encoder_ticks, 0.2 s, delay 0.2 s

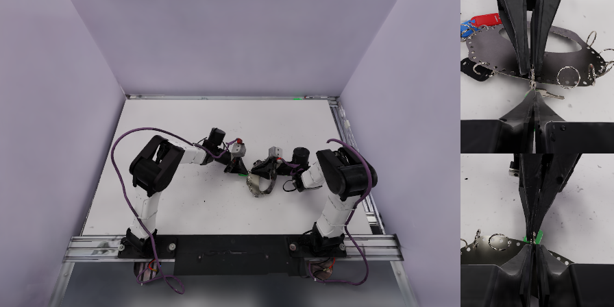R joints 10 110 27 62 -70 -20, 288 -95 57, 14 98 -12, 99 -14 1, 2. L joints -33 123 68 10 66 34, 291 -58 42, -27 -92 -30, -96 23 16, 2. Camera -110 11 854, 52 -1 -86, -1 -100 0
2162,3295,2356,2753,1248,1820,2,1673,3448,2817,2162,2804,2432,2

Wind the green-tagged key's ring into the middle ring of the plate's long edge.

2161,3296,2354,2741,1253,1817,0,1674,3441,2811,2189,2805,2423,0
